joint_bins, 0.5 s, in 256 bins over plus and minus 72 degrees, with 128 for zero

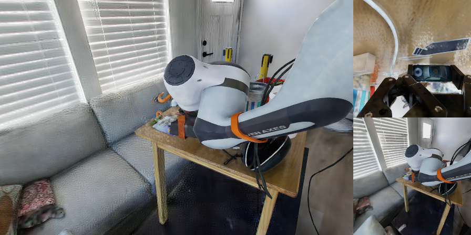R joints -76 -47 101 -123 0 136 89, 563 169 15, 37 -61 -70, 85 52 0, 63. Camera 149 598 345, 71 -52 -47, -62 -79 -6

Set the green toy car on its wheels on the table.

140 164 109 120 127 137 84 65
